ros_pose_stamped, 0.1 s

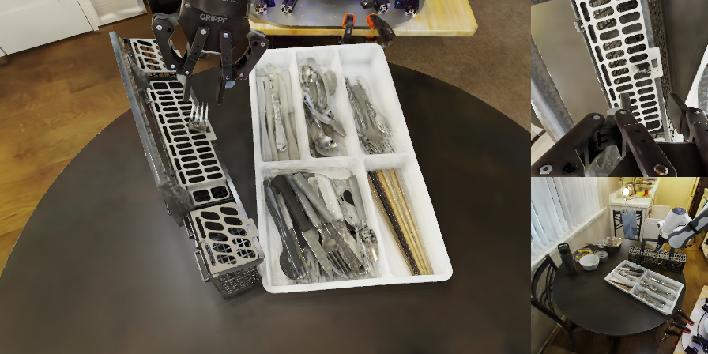R 513 -246 214, 31 -26 -92, -15 94 -31, 39. Camera 825 -152 569, -46 -2 -89, -2 100 -1
pose: {position: {x: 0.5134, y: -0.2457, z: 0.2140}, orientation: {x: -0.096, y: 0.974, z: -0.146, w: 0.143}}
gripper: {position: 0.0391}

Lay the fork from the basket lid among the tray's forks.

pose: {position: {x: 0.5135, y: -0.2489, z: 0.2034}, orientation: {x: -0.093, y: 0.975, z: -0.145, w: 0.142}}
gripper: {position: 0.0400}
